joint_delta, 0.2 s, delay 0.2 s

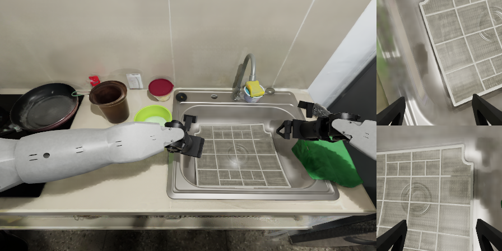R joints -48 -74 73 107 -112 -30 -29, 564 -334 108, 48 22 -85, 4 -97 -23, 74. L joints 63 47 -92 -115 123 25 -57, 493 49 100, 32 -22 -92, -29 -95 12, 71. Torso joints -96. Base. Head 0 54. Camera 160 60 712, 58 -1 -81, 0 -100 1

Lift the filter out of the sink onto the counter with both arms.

R528455511538475530514501 L482465491525525430479500 B500500500
